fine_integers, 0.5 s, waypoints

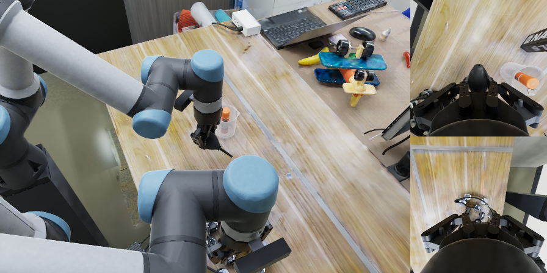R 433 -300 192, -1 0 -100, -100 0 1, 47. L 539 59 91, -1 0 -100, 85 53 0, 41. Camera 282 -475 866, 26 56 -79, 90 -43 0
43328,-29998,19225,22215,-22124,-63,4673,53922,5901,9141,-15140,-27465,18,4062

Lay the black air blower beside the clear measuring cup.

43318,-29996,19222,22219,-22127,-39,4685,60479,497,7521,-1765,-31354,35,44
